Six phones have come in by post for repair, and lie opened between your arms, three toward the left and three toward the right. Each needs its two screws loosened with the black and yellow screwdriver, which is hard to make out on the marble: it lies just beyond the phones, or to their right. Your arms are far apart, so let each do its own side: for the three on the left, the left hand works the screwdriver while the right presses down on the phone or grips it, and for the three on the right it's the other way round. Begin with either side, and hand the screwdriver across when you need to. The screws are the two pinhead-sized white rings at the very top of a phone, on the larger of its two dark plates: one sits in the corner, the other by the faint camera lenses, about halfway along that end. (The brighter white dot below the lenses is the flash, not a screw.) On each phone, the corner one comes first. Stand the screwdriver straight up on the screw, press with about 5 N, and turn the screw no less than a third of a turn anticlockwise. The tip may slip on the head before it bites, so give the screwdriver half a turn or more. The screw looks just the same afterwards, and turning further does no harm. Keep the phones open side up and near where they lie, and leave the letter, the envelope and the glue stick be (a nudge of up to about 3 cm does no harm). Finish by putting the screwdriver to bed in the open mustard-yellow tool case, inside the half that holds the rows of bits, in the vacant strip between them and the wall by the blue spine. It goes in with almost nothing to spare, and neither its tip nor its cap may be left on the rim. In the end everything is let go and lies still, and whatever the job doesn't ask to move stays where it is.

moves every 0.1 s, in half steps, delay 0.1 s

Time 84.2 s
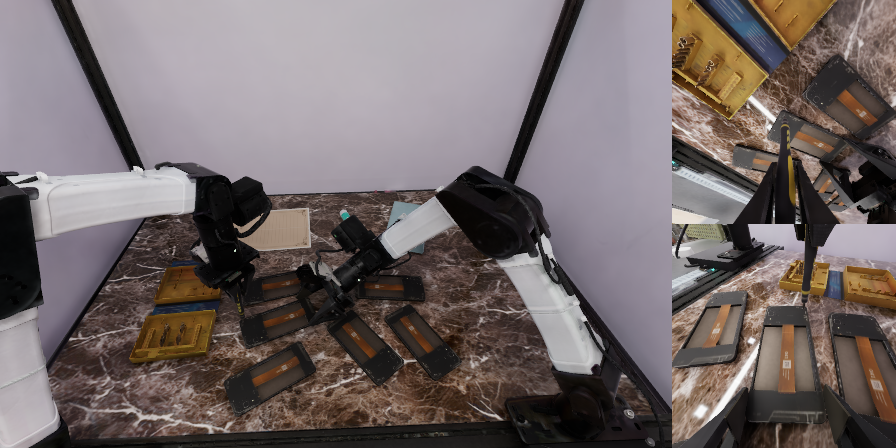C539 R479652361421548463458500591073 L449631356504600495556502583015

L507458501503464501490
L506448499501482502490
L504434491511504499490
L500428478519522497490
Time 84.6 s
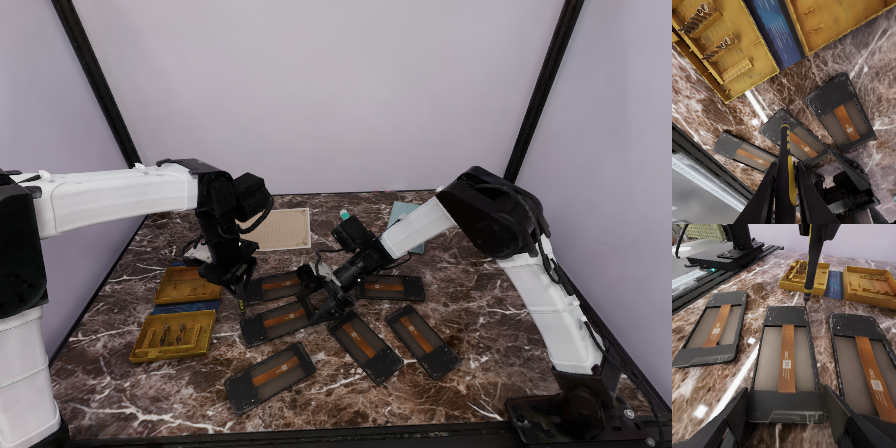C539 R479652361421548463458500591073 L450629358504600496537502593015

L496440466521536501490
L495444460523546501490
L499454462522550504490
L496468466522552504490
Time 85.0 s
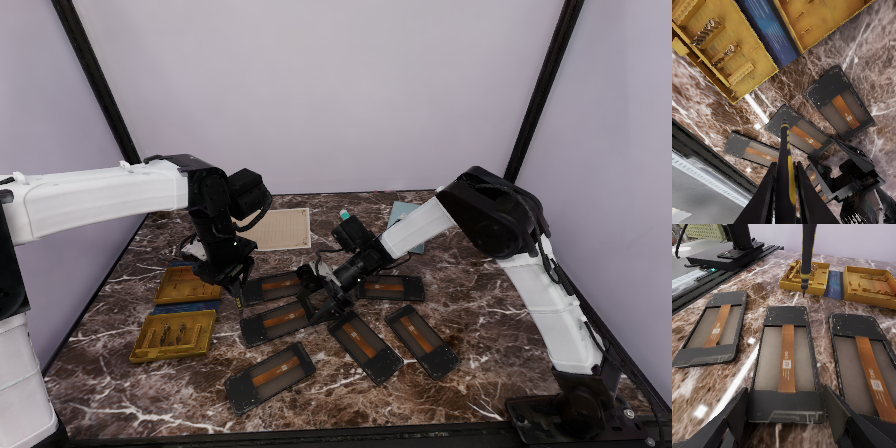C539 R479652361421548463458500591073 L450625354503600500549499587015

L496484479514550506490
L499492489510546506490
L502492499507542505490
L502492499506532503490
